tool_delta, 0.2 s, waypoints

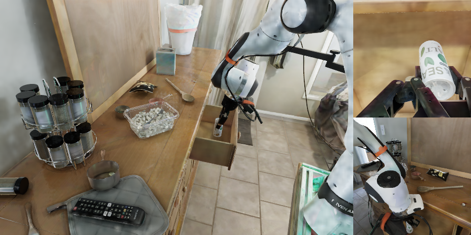R 245 630 956, -23 97 5, -26 -1 -97, 41. Camera 516, 3 53 85, 100 -5 0

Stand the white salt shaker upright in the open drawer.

R503490544501498500460
